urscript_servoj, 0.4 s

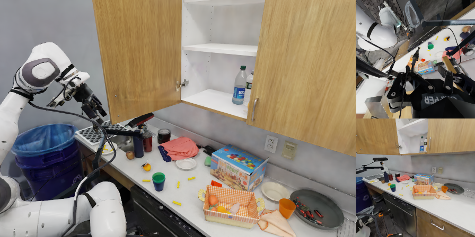R joints -8 -75 36 -111 20 68 45, 85 281 571, 44 -19 -87, 37 93 -2, 80. Camera -51 -567 938, 47 78 -42, 86 -52 0
servoj([-0.1351, -1.3160, 0.6229, -1.9357, 0.3495, 1.1838, 0.7845])
rq_move(23)

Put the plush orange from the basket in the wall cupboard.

servoj([-0.0538, -1.3618, 0.5196, -2.2131, 0.3118, 1.3624, 0.5598])
rq_move(21)
